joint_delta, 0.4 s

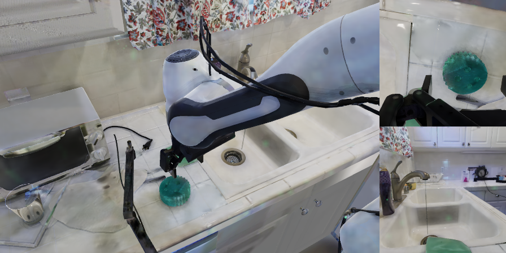R joints 23 -11 36 -135 6 126 19, 247 408 360, 0 -3 -100, -58 81 -2, 88. Camera -280 407 957, 77 -1 -64, -1 -100 0

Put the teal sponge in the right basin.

R507513508503509520503500
